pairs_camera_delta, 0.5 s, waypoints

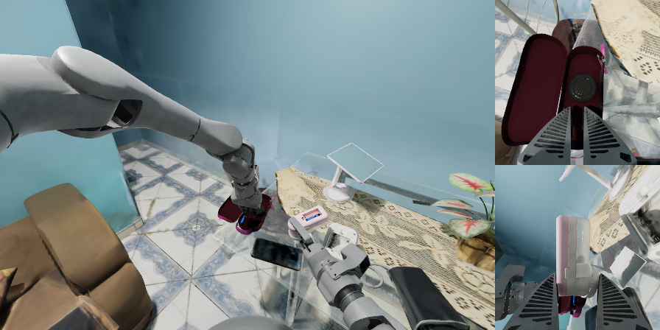R 161 212 647, -23 -29 93, 41 83 37, 74. L 13 189 789, 10 62 77, 95 17 -26, 20. Base. Camera 604, 1 -87 -50

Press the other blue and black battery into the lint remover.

R: position x=+0 y=+0 z=+0 rotation rx=+0.1 ry=-0.2 rz=-0.3 grip=-34 | L: position x=-14 y=+9 z=+2 rotation rx=+3.0 ry=-2.0 rz=+3.4 grip=-18 | base forward=+0 left=+0 turn_left=+0.0
